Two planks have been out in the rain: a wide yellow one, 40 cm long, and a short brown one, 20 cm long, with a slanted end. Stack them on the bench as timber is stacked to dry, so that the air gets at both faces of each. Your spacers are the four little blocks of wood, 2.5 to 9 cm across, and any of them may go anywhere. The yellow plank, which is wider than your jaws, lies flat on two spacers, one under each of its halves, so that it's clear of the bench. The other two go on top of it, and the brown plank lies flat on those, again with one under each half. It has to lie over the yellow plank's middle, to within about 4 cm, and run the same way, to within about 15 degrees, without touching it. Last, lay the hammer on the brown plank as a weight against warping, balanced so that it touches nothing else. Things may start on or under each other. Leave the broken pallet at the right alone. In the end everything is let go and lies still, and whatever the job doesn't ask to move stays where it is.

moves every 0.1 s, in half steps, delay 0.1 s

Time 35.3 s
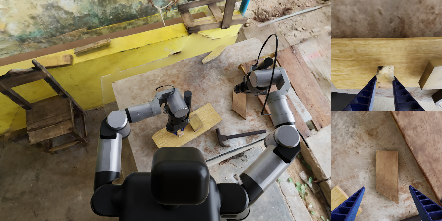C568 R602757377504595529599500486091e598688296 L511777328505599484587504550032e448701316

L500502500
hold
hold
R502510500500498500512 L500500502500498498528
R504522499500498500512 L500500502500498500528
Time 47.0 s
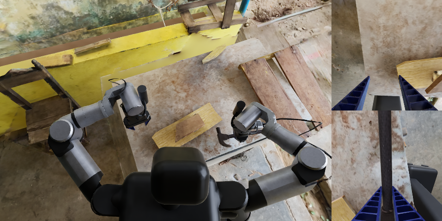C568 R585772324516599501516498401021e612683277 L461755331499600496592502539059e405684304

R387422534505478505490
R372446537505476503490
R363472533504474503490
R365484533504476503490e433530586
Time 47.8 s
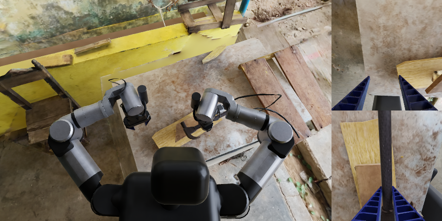C568 R534762335509599508547502412021e590688302 L461755331499600496592502539059e405684304

R446534515502492502490
R471536510
R493526507
R495514505
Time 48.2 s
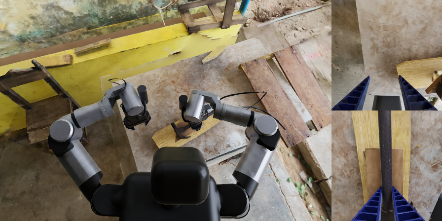C568 R527769336508599508551502414021e583691307 L461755331499600496592502539059e405684304

R496502507
R497500505
R497500505
R497498505
R497498505
R497498505
R497498504
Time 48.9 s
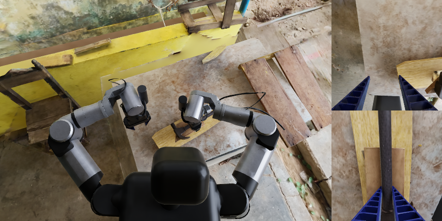C568 R526770337508599508550503414021e583692307 L461755331499600496592502539059e405684304

hold
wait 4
R500500500500498500529
R500500500500498500529
R502500500500498500524
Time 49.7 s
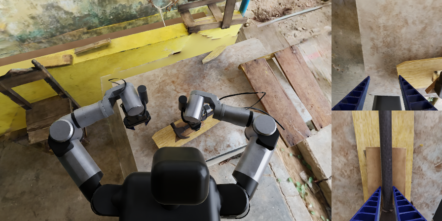C568 R526769337508599509551504414044e583692307 L461755331499600496592502539059e405684304

R502502500498500500505
R502490500
R500476498
R510448502
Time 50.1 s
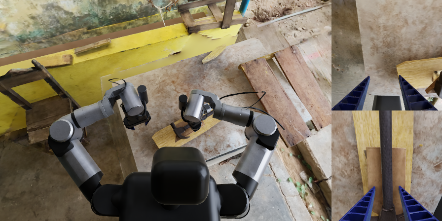C568 R526767337508599508551503414048e583690307 L461755331499600496592502539059e405684304

R524428505500498498500
R558436514503494496500
R588456518503492496500
R607480518501494496500
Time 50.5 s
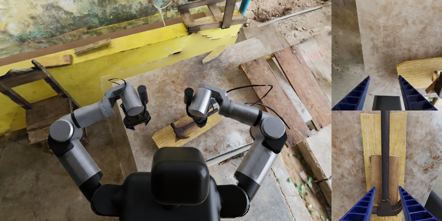C568 R537755340509599510554503416048e588685303 L461755331499600496592502539059e405684304

R607496518499492496500
R577502512
R547502508
R520502504
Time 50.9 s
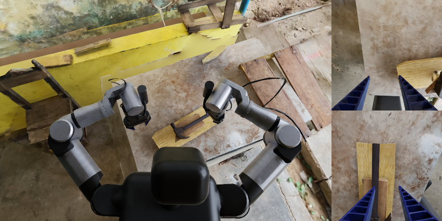C568 R553754342511599510558502418048e597684297 L461755331499600496592502539059e405684304

R508502502
hold
hold
hold
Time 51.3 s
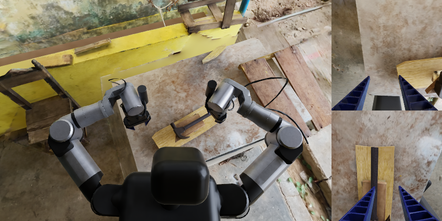C568 R554754343511599510557502418048e597684296 L461755331499600496592502539059e405684304

hold
hold
hold
hold
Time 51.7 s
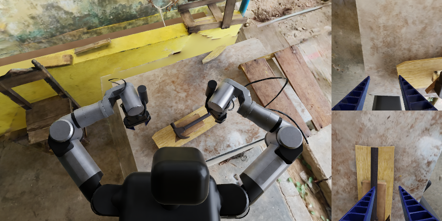C568 R554754343511599510557502418048e597684296 L461755331499600496592502539059e405684304

hold
hold
hold
hold
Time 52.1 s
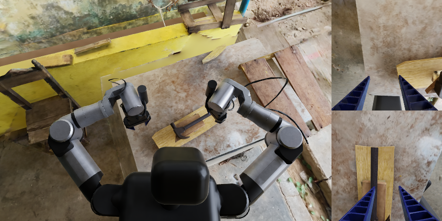C568 R554754343511599510557502418048e597684296 L461755331499600496592502539059e405684304

hold
hold
hold
hold
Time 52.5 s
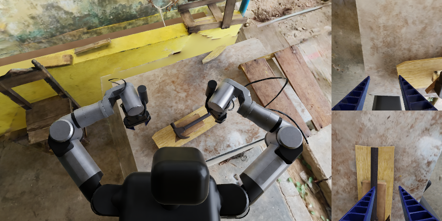C568 R554754343511599510557502418049e597684296 L461755331499600496592502539059e405684304

done
